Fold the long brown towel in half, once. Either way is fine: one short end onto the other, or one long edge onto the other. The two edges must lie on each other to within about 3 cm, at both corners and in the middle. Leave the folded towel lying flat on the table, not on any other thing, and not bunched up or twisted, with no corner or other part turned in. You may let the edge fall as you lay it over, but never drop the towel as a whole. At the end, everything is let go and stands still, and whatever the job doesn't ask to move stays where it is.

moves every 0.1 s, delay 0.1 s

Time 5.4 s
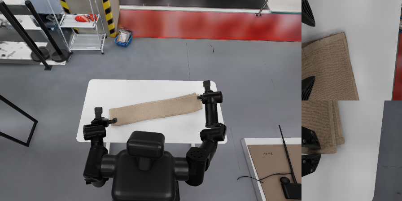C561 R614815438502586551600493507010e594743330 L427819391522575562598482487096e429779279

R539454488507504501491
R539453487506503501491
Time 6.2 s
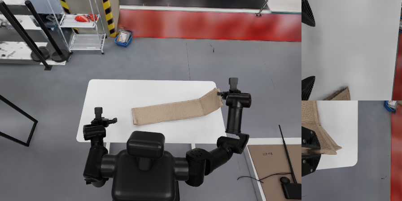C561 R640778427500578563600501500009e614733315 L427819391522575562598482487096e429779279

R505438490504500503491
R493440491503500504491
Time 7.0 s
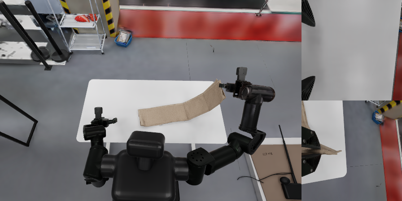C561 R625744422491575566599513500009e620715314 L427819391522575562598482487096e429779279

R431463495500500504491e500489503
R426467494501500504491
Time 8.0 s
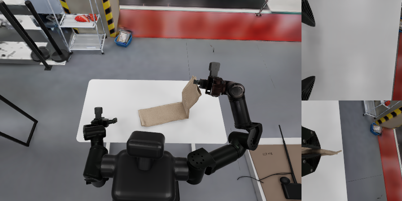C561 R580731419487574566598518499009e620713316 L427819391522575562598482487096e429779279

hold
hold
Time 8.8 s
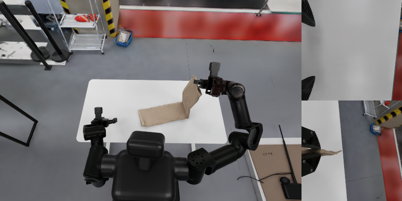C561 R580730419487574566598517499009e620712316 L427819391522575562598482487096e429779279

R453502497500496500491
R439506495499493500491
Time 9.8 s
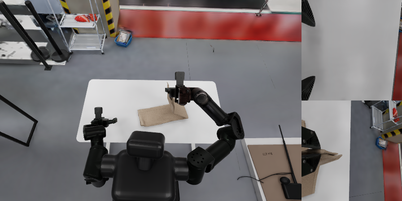C561 R533747412481574565598514512009e609723327 L427819391522575562598482487096e429779279

R465550490499497497491
R464550490499497497491
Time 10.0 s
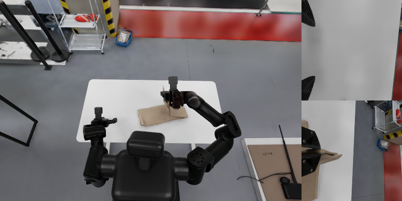C561 R526756411482574565598511514009e607726329 L427819391522575562598482487096e429779279

R463550490499496497491
R460546489499496496491
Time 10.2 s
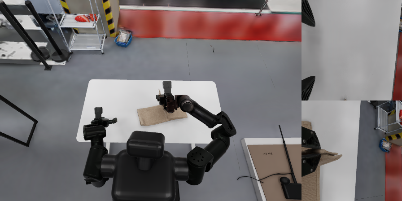C561 R519765409483574565598509516009e603731330 L427819391522575562598482487096e429779279

R457544489498497496491
R455541489499497496491
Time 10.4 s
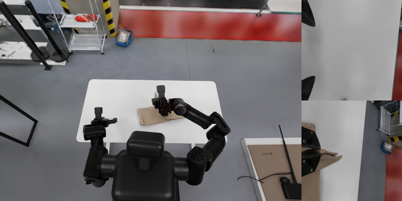C561 R513772408483574565598507518009e599735331 L427819391522575562598482487096e429779279

R455541489499497496491e467517513
R456543489499497494491e464515513
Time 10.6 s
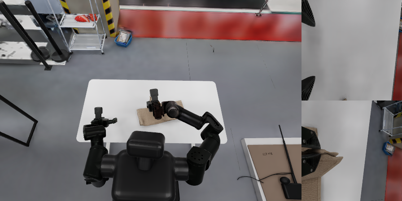C561 R505780406484574565598504520009e592740334 L427819391522575562598482487096e429779279

R460544490500496492491
R464546490500496492491
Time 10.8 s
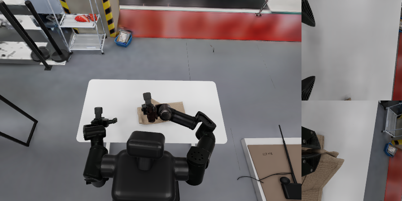C561 R494789404487574566598498522009e583743337 L427819391522575562598482487096e429779279

R467551489500497491491
R476548489499498491491
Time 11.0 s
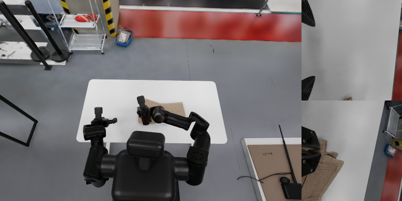C561 R487797404490573567597492524010e575746338 L427819391522575562598482487096e429779279

R484543490499499492491
R491533493499500493491
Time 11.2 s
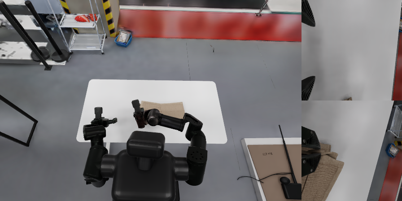C561 R482805402493573568596485525010e568749338 L427819391522575562598482487096e429779279

R495529493499500494491
R498517496499500496491
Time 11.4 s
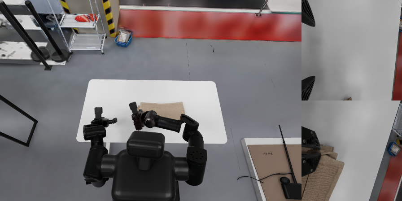C561 R481811402497573569595481525009e564750338 L427819391522575562598482487096e429779279

R500510495
R501505497
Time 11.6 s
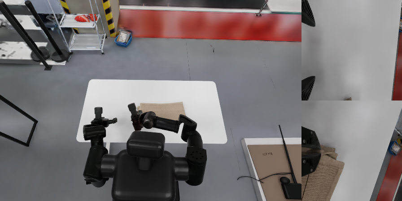C561 R480813401498573569595479525009e563751338 L427819391522575562598482487096e429779279

R500505497
R500505497
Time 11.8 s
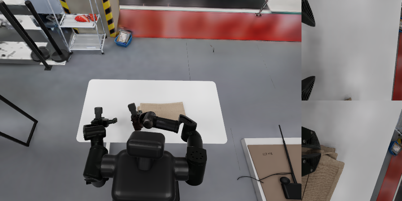C561 R480813401498573569595479525009e562751338 L427819391522575562598482487096e429779279

R500504497
R501504497
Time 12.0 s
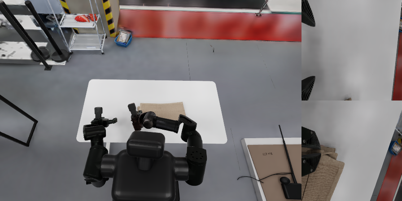C561 R480813401498573568595479525009e562751338 L427819391522575562598482487096e429779279

R500503498
R500502498
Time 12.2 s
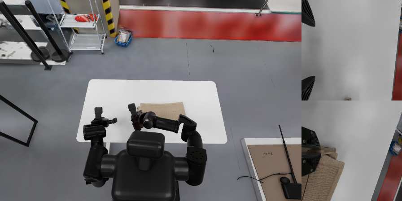C561 R480814401499573568595479525009e562751338 L427819391522575562598482487096e429779279

hold
hold
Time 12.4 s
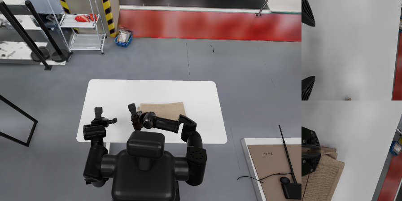C561 R480814401499573568595479525009e562751337 L427819391522575562598482487096e429779279

hold
hold
R500500500500500500520
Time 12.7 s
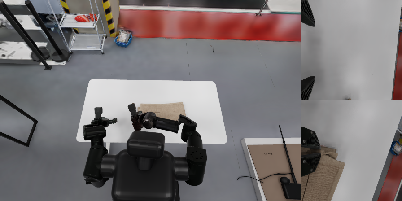C561 R480814401499573568595479525009e562751337 L427819391522575562598482487096e429779279

R500500500500500500520
R500498501501500500516
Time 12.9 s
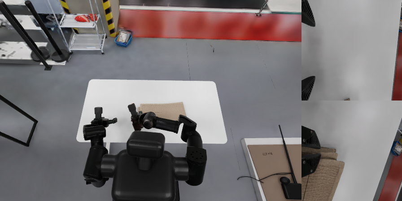C561 R480815400499574567595479525016e562751337 L427819391522575562598482487096e429779279

R500497503501500500507
R500498503
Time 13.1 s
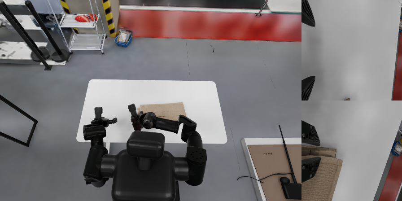C561 R480815400499574567594479525025e562752337 L427819391522575562598482487096e429779279

R500498502
R500498502
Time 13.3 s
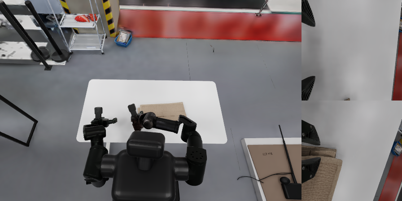C561 R480815400499574567594479525027e562751337 L427819391522575562598482487096e429779279

R500498501
R499486501501500503529
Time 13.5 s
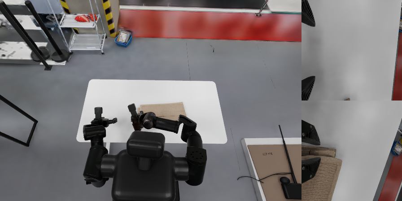C561 R480815400499574567594479525027e562751337 L427819391522575562598482487096e429779279

R497473500502499506529
R501459502503500510540
